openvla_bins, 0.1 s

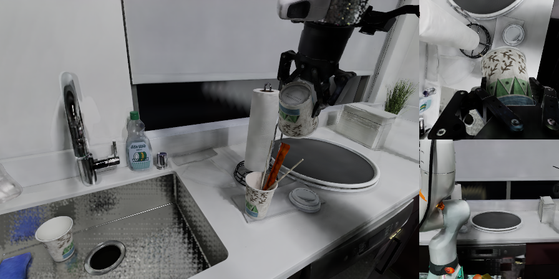R 198 -73 442, 1 73 68, 57 56 -60, 70. Camera 441, 4 -91 -41

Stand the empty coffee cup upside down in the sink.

108 140 129 122 127 136 201
